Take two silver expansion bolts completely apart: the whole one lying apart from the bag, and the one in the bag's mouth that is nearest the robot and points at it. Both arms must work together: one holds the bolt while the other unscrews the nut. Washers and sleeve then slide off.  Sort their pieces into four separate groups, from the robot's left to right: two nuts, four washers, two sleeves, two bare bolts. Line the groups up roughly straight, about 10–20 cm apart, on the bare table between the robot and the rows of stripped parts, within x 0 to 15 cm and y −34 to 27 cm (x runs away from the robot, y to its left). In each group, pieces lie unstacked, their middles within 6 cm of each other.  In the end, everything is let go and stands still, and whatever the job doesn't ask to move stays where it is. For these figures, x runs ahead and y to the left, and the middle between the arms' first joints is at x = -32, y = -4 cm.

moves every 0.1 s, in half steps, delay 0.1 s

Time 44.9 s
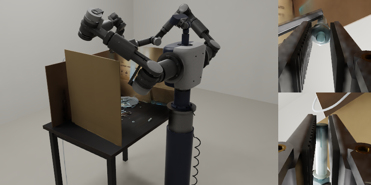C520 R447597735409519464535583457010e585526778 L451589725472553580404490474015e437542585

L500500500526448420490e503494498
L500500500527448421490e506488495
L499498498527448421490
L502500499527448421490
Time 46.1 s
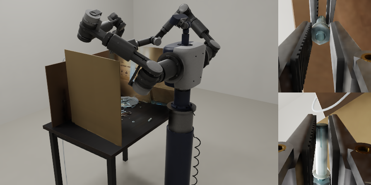C520 R447597735409520464535583457010e585526778 L451590725473553580539582459015e435544585

hold
hold
L500500500500500500517
L500500500500500500517
L500500500500500500514
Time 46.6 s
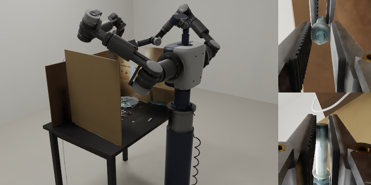C520 R447597735409520464535583457010e585526778 L451590725473553580539582459022e435544585

hold
hold
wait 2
L500500500488524535500
L500500500475548572500
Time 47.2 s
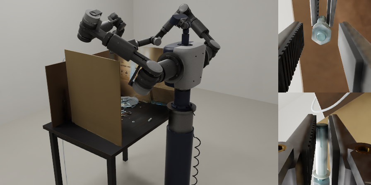C520 R447597735409520464535583457010e585526778 L452590725473553580532583455030e436544585

L498500501473552579500
L500498500474552580500e519470492
L499498498474552580500e520470490
L497498500474552580500
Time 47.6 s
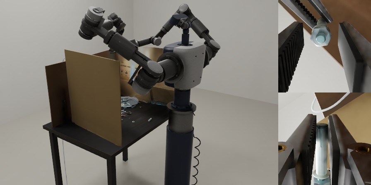C520 R447597735409520464535583457010e585526778 L452590725473554580460569440030e438540584

L498498501474552580500
L499500498474550580500
L500500500473550579500
L500498500473552579500
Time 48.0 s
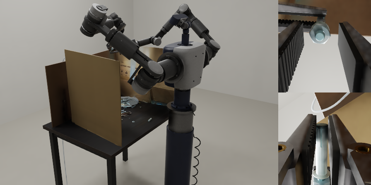C520 R447597735409520464535583457010e585526778 L451590725473553580410514460030e440537583

L500498500474552580500
L499498498474552577500
L500498500473552579500
L498500501474552580500
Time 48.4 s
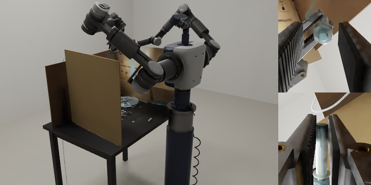C520 R447597735409520464535583457010e585526778 L452590725473553580413451504030e442535582

L500500500474552580500
L499500498473550579500
L500500500473552579500
L500498500474552577500
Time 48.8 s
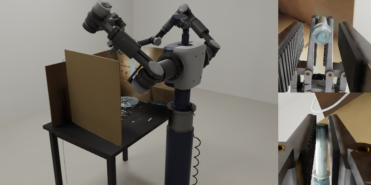C520 R447597735409520464535583457010e585526778 L451590725473553580468417545030e444533582

L500498500474552580500
L500500500474552580500
L500500500473552579500
L500500500473552579500
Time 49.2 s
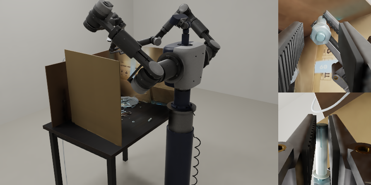C520 R447597735409520464535583457010e585526778 L452590725473553580542432560030e445531581

L498498501474550577500
L498498501474552580500e513486498
L500500500474552580500
L499500498474552580500
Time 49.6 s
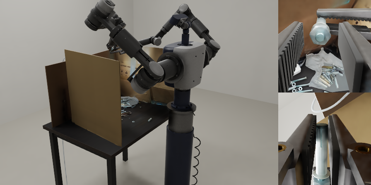C520 R447597735409520464535583457010e585526778 L451590725473553580591487539030e447529581

L500500500473552579500
L500498500473552579500
L500498500484528543500
L500500500497504507500
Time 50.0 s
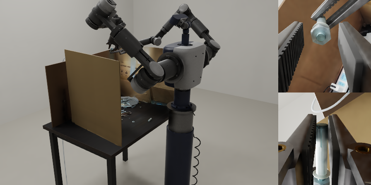C520 R447597735409520464535583457010e585526778 L452590725473554580589545500030e448528581

hold
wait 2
L498500501500500500495
L500502503500500500495
L501502502500500500492
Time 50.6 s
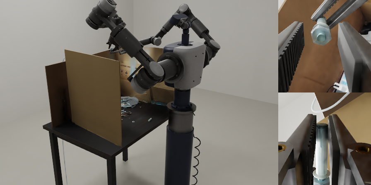C520 R447597735409520464535583457010e585526778 L452590725473554580589546499027e448528581

L500500500500500500492
L500498500513476463492
L500500500525452428492
L500500500527448421493
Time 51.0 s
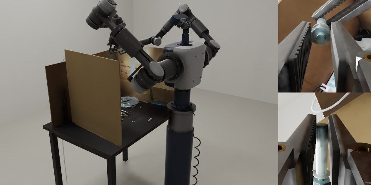C520 R447597735409520464535583457010e585526778 L452590725473554580595527514016e448528581

L500500500527448421493
L500500500526450423495
L500500500527448421495
L500500500526448420506
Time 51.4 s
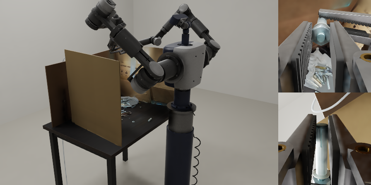C520 R447597735409520464535583457010e585526778 L451590725473553580577462551015e447529581

L503500500526450420500
L500500500527448421500e504496499
L500500500526448423500e506494501
L499500498526448423500
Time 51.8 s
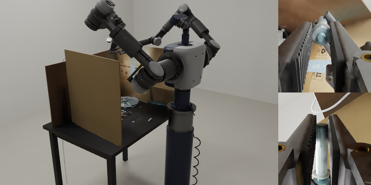C520 R447597735409520464535583457010e585526778 L451590725473553580513420558015e447530581

L500500500527448421500
L501500502527448421500
L500500500527448421500
L500500500526450423500
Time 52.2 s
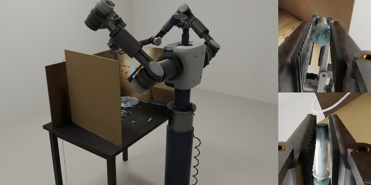C520 R447597735409520464535583457010e585526778 L451590725472553580442425530015e446530581

L500500500526450423500
L500498500527448421500
L500500500527448421500
L500500500526448420500
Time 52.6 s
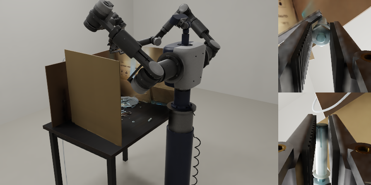C520 R447597735409519464535583457010e585526778 L451590725472553580405474485015e445531582

L502500499526448420500
L500500500527448421500
L500500500527448421500
L500500500527448421500
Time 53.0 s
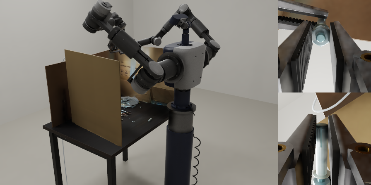C520 R447597735409519464535583457010e585526778 L452589725473553580424539448015e444533582

L500500500526450423500
L500500500526450423500
L500500500527448421500e500500500
L500500500527448421500e500500500
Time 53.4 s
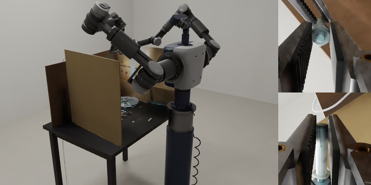C520 R447597735409520464535583457010e585526778 L452589725473553580488581442015e442535582

L500500500527448421500
L501500502514472458500
L500502500501496494500
hold
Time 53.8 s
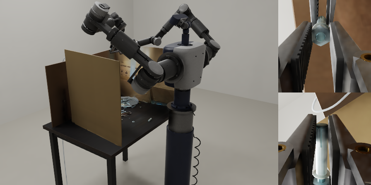C520 R447597735409520464535583457010e585526778 L452589724472553580538582458015e442535582

hold
L500500500500500500517
L500500500500500500517
L500500500500500500512
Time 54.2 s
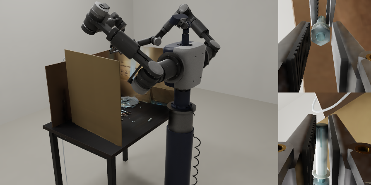C520 R447597735409520464535583457010e585526778 L452589724472553580538582458023e442535582

hold
hold
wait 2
L500500500487524537500
L500500500475548572500
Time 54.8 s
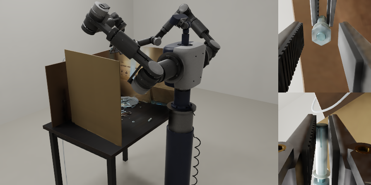C520 R447597735409520464535583457010e585526778 L452590724472553580531584455030e442535582

L500500500473554579500
L500500500474552580500
L498498501474552580500
L500500500472552581500
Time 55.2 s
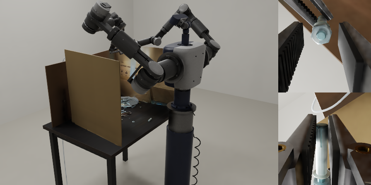C520 R447597735409520464535583457010e585526778 L451590725473553580459569440030e443533582

L500500500474552580500
L502500499473552579500
L500500500473552579500
L500498500474554580500
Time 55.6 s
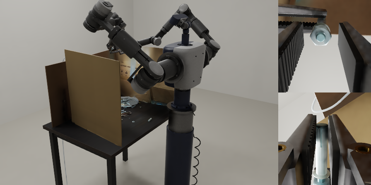C520 R447597735409520464535583457010e585526778 L451590725473553580409513461030e445531582

L499498498474552580500
L499500498473550579500
L500500500471552580500
L501500502474554580500
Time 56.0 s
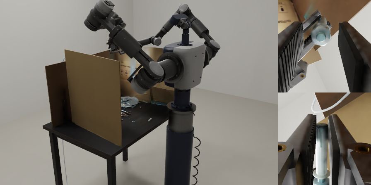C520 R447597735409520464535583457010e585526778 L451590724473553580414449505030e446530581

L500500500474552580500
L499500498474552580500
L500498500473554579500
L500500500473552579500
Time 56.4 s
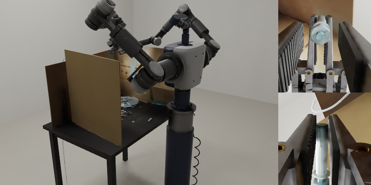C520 R447597735409520464535583457010e585526778 L452590725473553580471416546030e447529581

L498498501474552580500
L500500500474552580500
L500500500474552580500
L502500499473552579500
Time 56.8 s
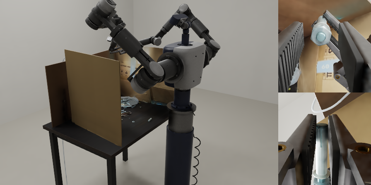C520 R447597735409520464535583457010e585526778 L451589725473553580545433559030e448528581

L500500500473552579500
L500500500474552580500
L500500500474552580500
L500498500474552580500
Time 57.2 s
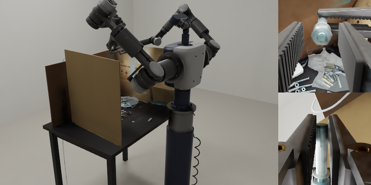C520 R447597735409520464535583457010e585526778 L451589725473553580592490538030e449528581

L500500500473552579500
L500500500473552579500
L500500500486528542500
L500500500497504507500
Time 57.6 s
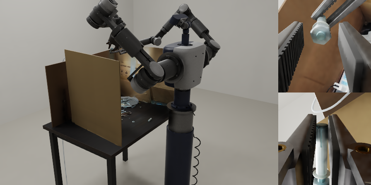C520 R447597735409520464535583457010e585526778 L451590725473554580588548498030e449527581

hold
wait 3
L501500502500500500495
L500500503500500500495
L498500501500500500492
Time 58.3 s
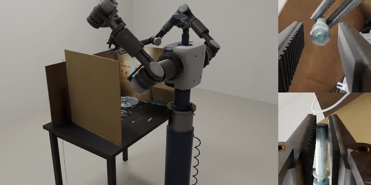C520 R447597735409520464535583457010e585526778 L452590725473553580587549497027e449527581

L500500500500500500492
L500500500513476463492
L500500500525452428492
L500502500526448423492
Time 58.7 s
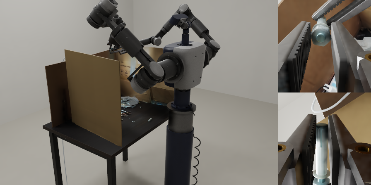C520 R447597735409520464535583457010e585526778 L452589725473553580595530512017e449527581

L500500500527448421493
L501500502527448421495
L500500500526448420495
L500500500527450421506
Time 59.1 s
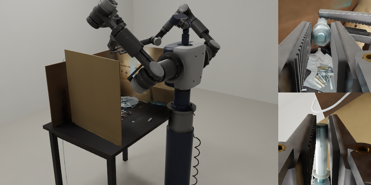C520 R447597735409520464535583457010e585526778 L451589725472553580579465551016e449527581

L500500500527448421500
L500500500526448420500e504496499
L500500500527448421500
L497500500527448421500
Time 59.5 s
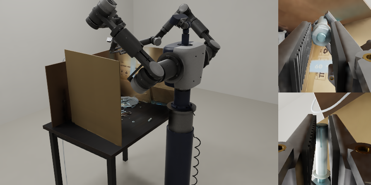C520 R447597735409520464535583457010e585526778 L451590725473554580516420559016e448528581

L500500500527448421500
L500500500526448420500
L501500502527450421500
L498500501527448421500
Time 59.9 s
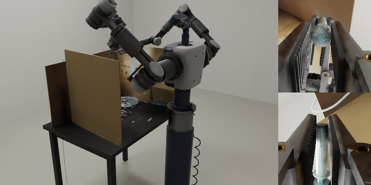C520 R447597735409520464535583457010e585526778 L451590724473553580444424532016e448528581

L500500500526448420500
L500498500526448420500
L500500500527448421500
L500500500527448421500
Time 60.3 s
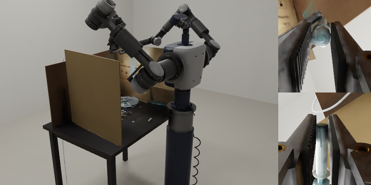C520 R447597735409520464535583457010e585526778 L451589724473553580405473486016e447529581

L500500500526448423500
L500500500526448420500
L501500502526448420500
L498500501526448420500
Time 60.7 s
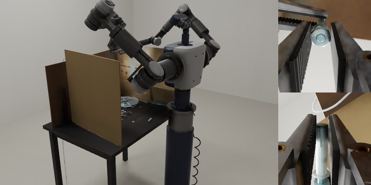C520 R447597735409520464535583457010e585526778 L452589724473553580423537449016e446530581

L500500500527448421500
L500500500527448421500
L500500500527448421500
L500500500527448421500
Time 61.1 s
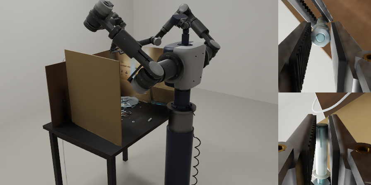C520 R447597735409520464535583457010e585526778 L452589724473553580487580442016e445531581

L500500500527448421500
L498500501513472456500
L498500501501496494500
hold
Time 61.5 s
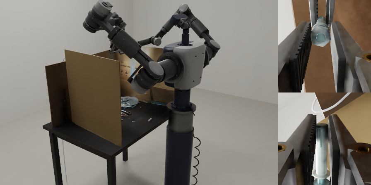C520 R447597735409520464535583457010e585526778 L452589724473553580537583457016e444532582

hold
hold
hold
L500500500500500500515
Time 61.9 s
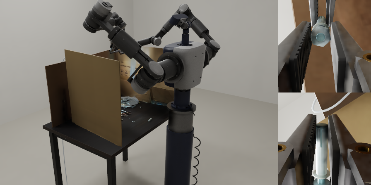C520 R447597735409520464535583457010e585526778 L452589724473553580537583458016e444532582

L500500500500500500515
L500500500500500500511
hold
hold
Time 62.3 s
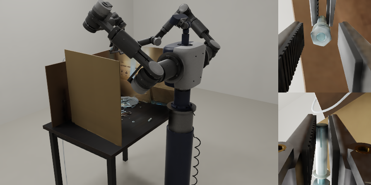C520 R447597736409520464535583457010e585526778 L452589724472553580537583458029e444532582

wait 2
L500500500488524535500
L500500500475548572500
L499500498473552579500
L500500500473552579500
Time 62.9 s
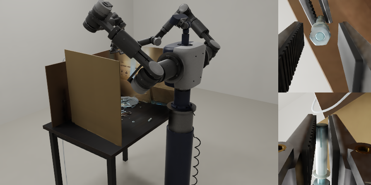C520 R447597736409520464535583457010e585526778 L452590724473554580495582443029e445532581

L500500500474552580500
L500498500474552580500
L500498500474552580500
L500500500473552579500
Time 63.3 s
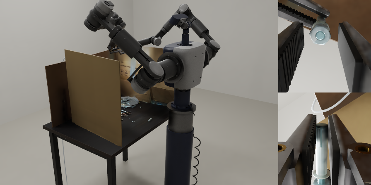C520 R447597736409520464535583457010e585526778 L451589724472553580428544446029e446530581

L500500500473552579500
L500500500474554580500
L500500500474552580500
L500500500473552579500
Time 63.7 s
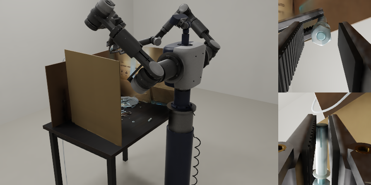C520 R447597736409520464535583457010e585526778 L451589725473553580404479481029e447529581

L502500499473552579500
L500498500474552580500
L500500500474552580500
L500500500473552579500
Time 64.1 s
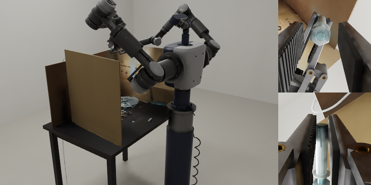C520 R447597736409520464535583457010e585526778 L451589724473553580438427528029e448528581

L500500500473552579500
L500500500474552580500
L500500500474552580500
L500500500473552579500
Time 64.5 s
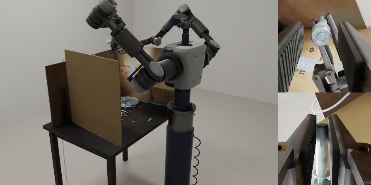C520 R447597736409520464535583457010e585526778 L451589725473553580509418557029e449528581

L500500500473552579500
L500500500474552580500
L500500500474552580500
L500500500473552579500
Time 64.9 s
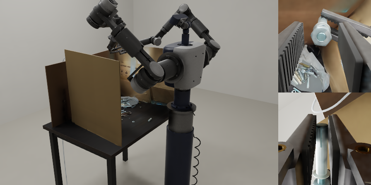C520 R447597736409520464535583457010e585526778 L451589725473553580574459553029e449527581

L500500500473552579500
L500498500474552580500
L500498500473552579500
L500500500473552579500
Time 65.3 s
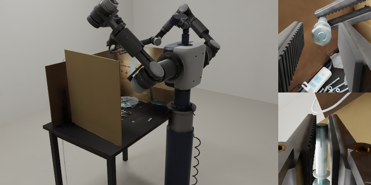C520 R447597736409520464535583457010e585526778 L452589724473553580596524517029e450526580

L501500502486528542500
L502500499497504507500
hold
hold
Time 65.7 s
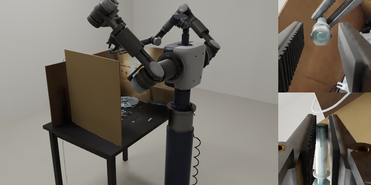C520 R447597736409520464535583457010e585526778 L452589724473554580587549497029e450526581

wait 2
L500500500500500500495
L500500500500500500495
L500500500500500500492
L500500500500500500492
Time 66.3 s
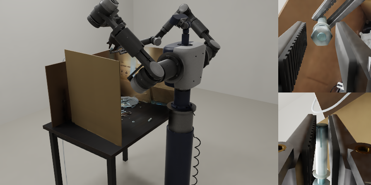C520 R447597736409520464535583457010e585526778 L452589724473553580587549497024e450526580

L500500500500500500492
L500500500500500500492
L500500500500500500492
L500500500500500500495
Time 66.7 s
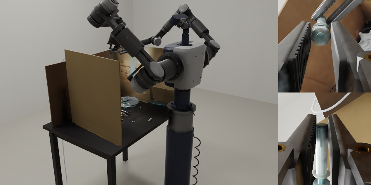C520 R447597736409520464535583457010e585526778 L452589724473554580587549497017e450526580

L500500500500500500495
L500500500513476463506
L500500500525452428500
L500500500527448421500
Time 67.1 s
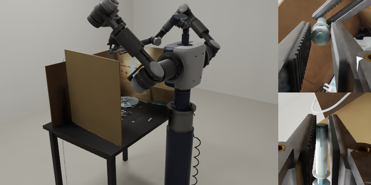C520 R447597736409520464535583457010e585526778 L452589724473553580595530513017e450526580

L500500500527448421500
L500500500526450420500
L500500500526448420500
L500500500527446421500
